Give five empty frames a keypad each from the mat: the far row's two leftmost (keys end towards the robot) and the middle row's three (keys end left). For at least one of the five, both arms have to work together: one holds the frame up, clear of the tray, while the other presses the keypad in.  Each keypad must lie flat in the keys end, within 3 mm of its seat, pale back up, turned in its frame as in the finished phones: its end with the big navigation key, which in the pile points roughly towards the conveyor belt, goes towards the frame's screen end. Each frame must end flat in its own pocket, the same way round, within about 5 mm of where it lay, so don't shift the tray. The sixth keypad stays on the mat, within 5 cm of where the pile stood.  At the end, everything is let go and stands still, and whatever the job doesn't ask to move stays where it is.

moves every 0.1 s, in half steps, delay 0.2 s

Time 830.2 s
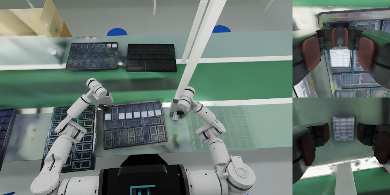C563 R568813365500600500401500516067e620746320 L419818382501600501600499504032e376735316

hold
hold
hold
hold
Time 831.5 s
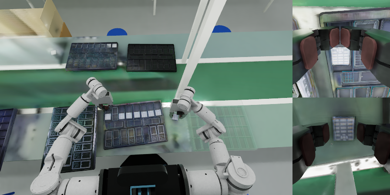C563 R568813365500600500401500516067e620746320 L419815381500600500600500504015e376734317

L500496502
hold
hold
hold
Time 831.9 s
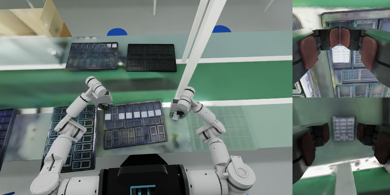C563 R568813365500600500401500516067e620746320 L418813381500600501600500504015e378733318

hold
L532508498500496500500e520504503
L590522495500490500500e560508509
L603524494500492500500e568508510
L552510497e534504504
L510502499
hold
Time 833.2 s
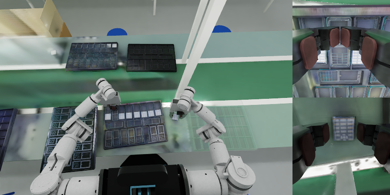C563 R568813365500600500401500516067e620746320 L434818381500600501600500509015e386734319

hold
hold
hold
hold
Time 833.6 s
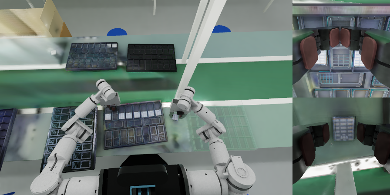C563 R568813365500600500401500516067e620746320 L433819381501600501599499510015e386735318

L502502502
L502502502
L504502502
hold
L502502500
L500504500
L500504500
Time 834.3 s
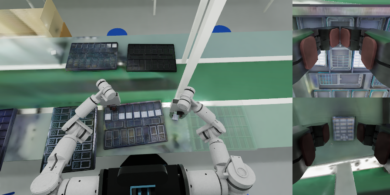C563 R568813365500600500401500516067e620746320 L434820381501600501599499510015e386736318

L500504498
L500504500
L500504500500500500507
L500502500500500500507
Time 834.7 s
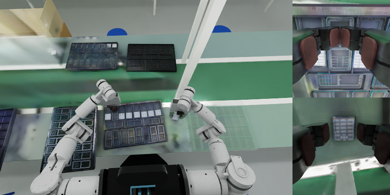C563 R568813365500600500401500516067e620746320 L434820381501600501599499510015e386736318

hold
L502502500
L500502500500500500505
L500500500500500500506
L500502500500500500505
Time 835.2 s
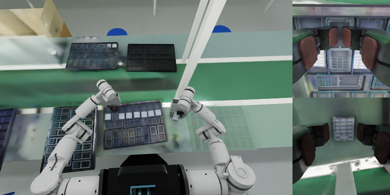C563 R568813365500600500401500516067e620746320 L434821381501600501599499510021e386736318

hold
L500502500500500500505
L500500500500500500505
L500500500500500500505
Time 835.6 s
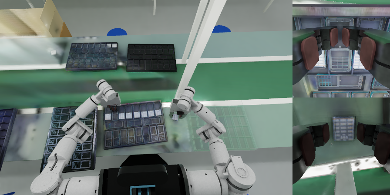C563 R568813365500600500401500516067e620746320 L434821381501600501599499510024e386736318

L500500500
L500498498
hold
R498512500e502506496
R496534500e505516488
R496538498e505520486
R500520498e502510492
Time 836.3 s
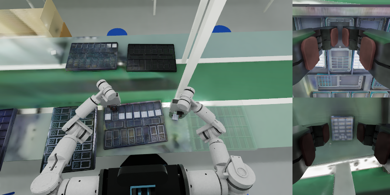C563 R567816365499600500401499516067e620747320 L434821381501600501599499510024e386736318

R500504498
hold
hold
hold
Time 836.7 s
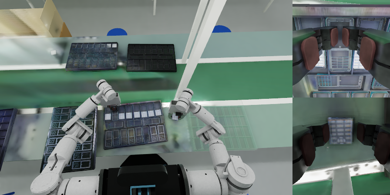C563 R566818365499600500401499516067e620749319 L434821381501600501599499510024e386736318

R502502500500500500495
R502504500500500500495
R502504500
R504504500
R504504500e490516491
R502504500e487520489
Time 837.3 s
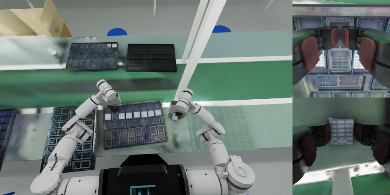C563 R567819365499600500401500516061e619749318 L434821381501600501599499510024e386736318

R498506498
R500504498
hold
hold
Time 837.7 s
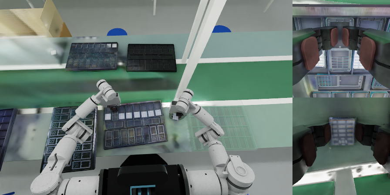C563 R568820365500600500401500516061e619751317 L434821381501600501599499510024e386736318

hold
hold
R502498502
R502494502
R500496502
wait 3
L500500500500500500508
L500498502500500500508
L500498502500500500513
L500498500500500500512
Re488512493 L502498500500500500523
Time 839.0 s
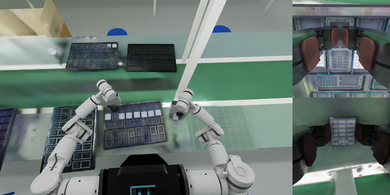C563 R568820365500600500401500516061e618751317 L434821381501600501599499510027e386736318

Re486514493 L502498502500500500521
R496502498500502502493 L500498500500500500527
R500500500500502500493 L500500500500500500528
L500500500500500500525
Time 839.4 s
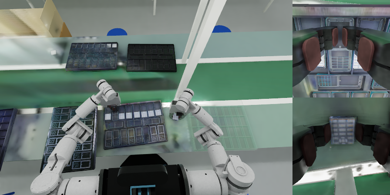C563 R568820365500600500401500516055e617752317 L434821381501600501599499510030e386736318

L500500500500500500525
L500498500500500500525
L500500500500500500525
L500500500500500500525
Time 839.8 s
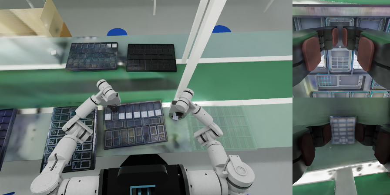C563 R568819365500600500401500517053e617752317 L434821381501600501599499510030e386736318

L500500500500500500525
L500500500500500500525
L500500500500500500525
L500500500500500500525
L500500500500500500525
L500500502500500500525
L500500500500500500525
L500500500500500500525
L500500500500500500525
R500496500 L500496500500500500525
R500494500 L502494500500500500525
R500484500 L502492502500500500525
R500476500 L502490502500500500525
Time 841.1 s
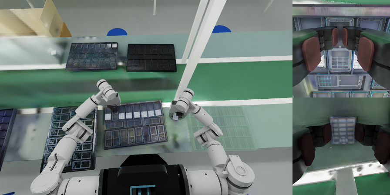C563 R568819365500600500401500517053e617752317 L434820381500600501599499510030e386736318

R500482502 L502494502500500500525
R500468502e482496505 L502460500500500500525
R500450500e473488513 L500422500500500500525
R494462502 L502448504502500500525
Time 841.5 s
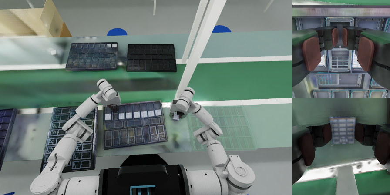C563 R569814365500600500401501517053e615750318 L433817380500600500599500511030e387734319

R496482502 L502488504502500500525
R498490500 L500500500500500500525
R500492500 L500500500500500500525
R500492500e486506497 L500500500500500500525
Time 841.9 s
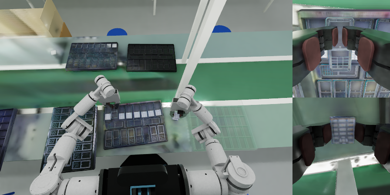C563 R568808365500600500401500517053e612749320 L434809382500600502599500510030e387730320

R500492502e482508497 L500500500500500500525
R496494500 L500500500500500500525
R498494500 L500500500500500500525
R500494500 L500500500500500500525e508508498
